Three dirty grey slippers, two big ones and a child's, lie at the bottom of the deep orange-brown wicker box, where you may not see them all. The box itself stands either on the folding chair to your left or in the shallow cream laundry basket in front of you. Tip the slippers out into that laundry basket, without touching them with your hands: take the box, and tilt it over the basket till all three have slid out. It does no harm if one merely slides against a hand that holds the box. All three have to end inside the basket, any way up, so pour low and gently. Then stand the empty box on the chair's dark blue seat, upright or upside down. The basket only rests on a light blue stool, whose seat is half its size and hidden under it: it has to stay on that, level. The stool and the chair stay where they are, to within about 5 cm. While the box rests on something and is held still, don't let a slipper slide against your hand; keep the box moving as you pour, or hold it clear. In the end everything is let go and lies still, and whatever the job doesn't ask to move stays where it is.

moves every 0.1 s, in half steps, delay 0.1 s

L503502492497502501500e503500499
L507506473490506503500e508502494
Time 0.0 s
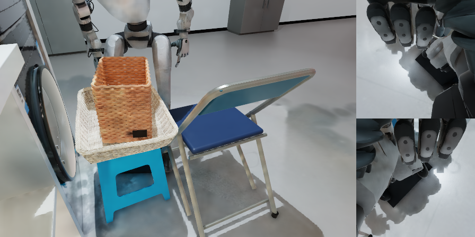C534 R415613529578550538536415539090e396534515 L495591535419556519549581469089e506515514

L514510441483516507500e517502487
L517512409473526512500e529500478
L518512375463536515500e536502470
L516508351454546516500e541504461
L513496331448558516500e546500455
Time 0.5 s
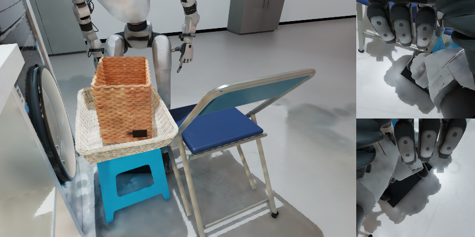C534 R415613529578550538536415539090e396534515 L500594514420555523535575444089e511515509

L505482317443570516500e546498446
L492464311440580515500e547494440
L482450311439590510500e544490435
L470434320437598505500e542486430
L462424332435606498500e536482428
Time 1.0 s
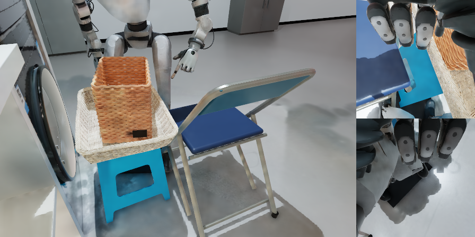C534 R415613529578550538536415539090e396534515 L500586476436563545484546413089e521513496

L456416349433608491500e530478426
L453412369433608485500e525474428
L451412385435606481500e518470430
L452416402436602477500e513470433
L455420416437596474500e509468439
